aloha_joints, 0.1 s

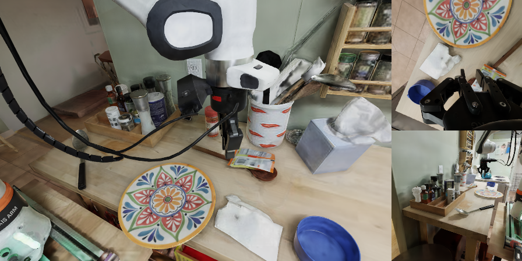R joints -24 9 -26 -124 2 133 4, 356 -424 158, -5 -3 -100, 83 55 -6, 30. Camera 22 -546 469, 69 43 -58, 48 -87 -8
[-0.415, 0.163, -0.448, -2.164, 0.043, 2.314, 0.075, 0.34]

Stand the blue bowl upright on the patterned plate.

[-0.487, 0.309, -0.445, -2.029, 0.131, 2.316, -0.054, 0.34]
